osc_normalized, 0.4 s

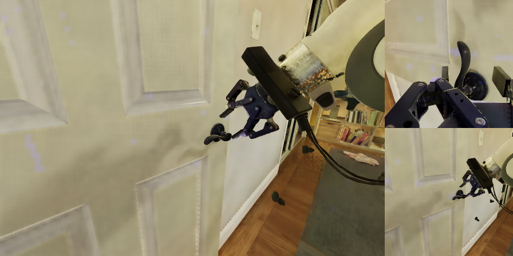R 666 87 191, 71 4 -70, 70 -16 70, 60. Camera 470 448 314, 64 -70 -31, -74 -67 0

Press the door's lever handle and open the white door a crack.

[0.005, -0.003, -0.006, 0.000, 0.000, 0.000, -0.36]
